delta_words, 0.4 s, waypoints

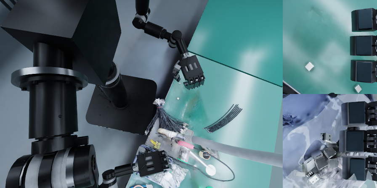R 96 899 -113, 14 96 -23, -89 22 40, 16, tips -110 -72 125, -92 -90 122, -68 -108 122, -46 -127 115. L 275 816 358, 2 99 12, 84 5 -55, 31, tips -112 68 129, -100 102 127, -78 123 128, -54 140 120. Base. Camera 920, 0 95 32, 100 0 0

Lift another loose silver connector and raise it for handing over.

R left 2 down 2 near 3 tipaway 0 close 1t500500500i501501500r501501500 L tipaway 0 close 1t500501500i500500500m500499500r500500500 B500500500
